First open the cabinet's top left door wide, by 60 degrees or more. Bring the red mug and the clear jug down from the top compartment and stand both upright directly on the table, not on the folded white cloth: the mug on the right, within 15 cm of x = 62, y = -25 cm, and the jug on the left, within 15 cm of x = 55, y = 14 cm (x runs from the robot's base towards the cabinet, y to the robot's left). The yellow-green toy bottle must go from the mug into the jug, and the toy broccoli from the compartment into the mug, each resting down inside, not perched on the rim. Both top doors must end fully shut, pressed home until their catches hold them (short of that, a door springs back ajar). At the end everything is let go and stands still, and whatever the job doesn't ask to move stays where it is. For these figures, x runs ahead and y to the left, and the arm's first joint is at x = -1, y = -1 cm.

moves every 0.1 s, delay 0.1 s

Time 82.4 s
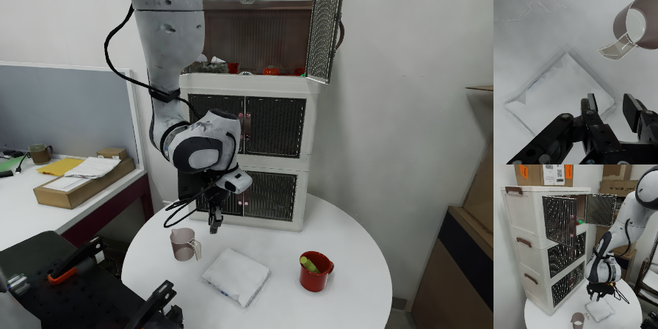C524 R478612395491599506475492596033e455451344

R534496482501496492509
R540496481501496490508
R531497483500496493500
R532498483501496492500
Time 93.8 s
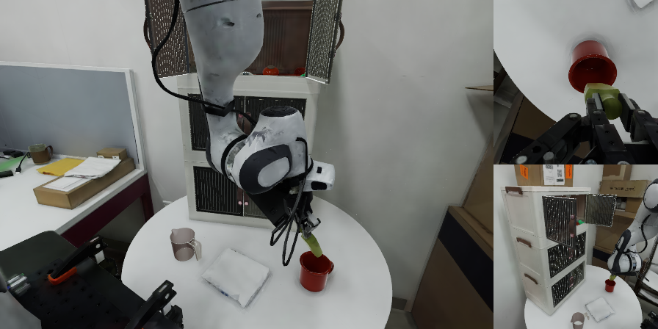C524 R539601380530594514459499591022e467454335

R501502501
hold
hold
hold
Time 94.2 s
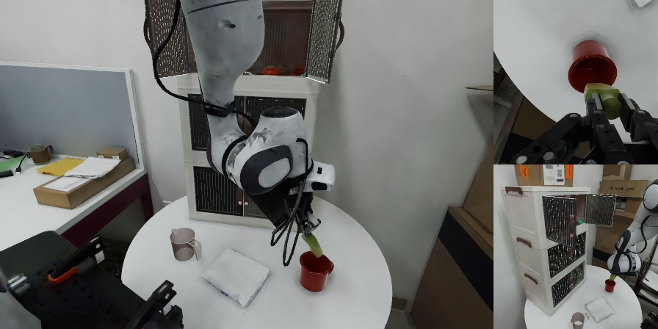C524 R539602380530594514459499591022e468454335

hold
hold
R485498503500499502490
R470496506500498504490
R456494507500498506490
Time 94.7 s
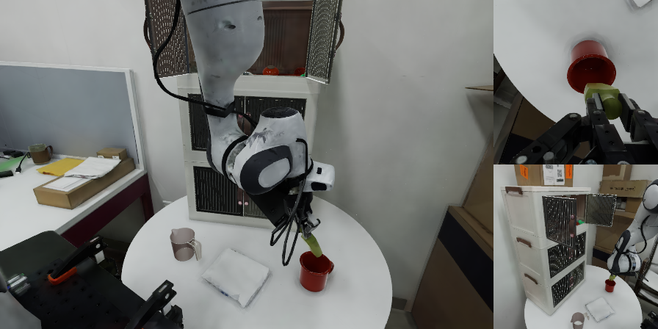C524 R538602381529595515458498591022e467454335

R460492504500498506490
R456487501500498506490
R453484500500498506490
R447483500500498507490
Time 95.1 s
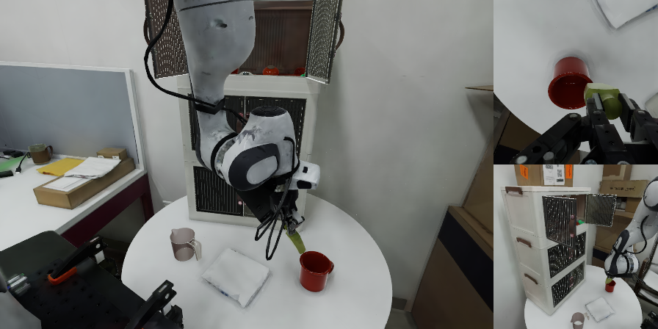C524 R527602385523596516456495590022e466452335

R455484497500499506490
R454484497499499507490
R453484497499499507490
R449484498500499507490
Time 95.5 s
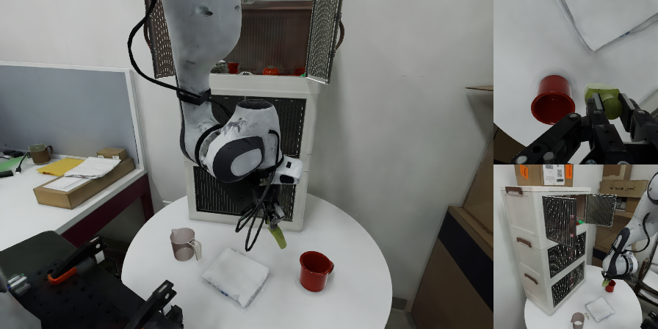C524 R515601388516597517454492589022e462448334

R457485497500499506490
R456486496499499506490
R455486496499499507490
R450486498499500507490
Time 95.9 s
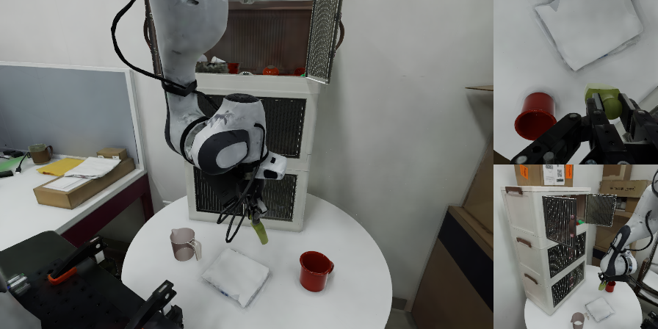C524 R503599391510598517452489587022e460444332

R458487497499500506490
R457487497499500506490
R456487498498500506490
R451487500498500506490
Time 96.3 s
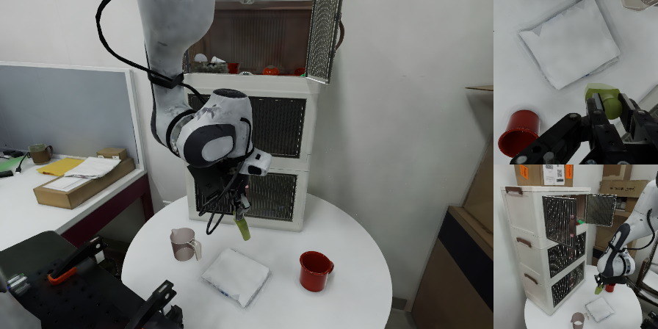C524 R491598394503598517452486587022e457442332

R460488498498500505490
R458489500497500505490
R456489501496500505490
R451490504496500506490
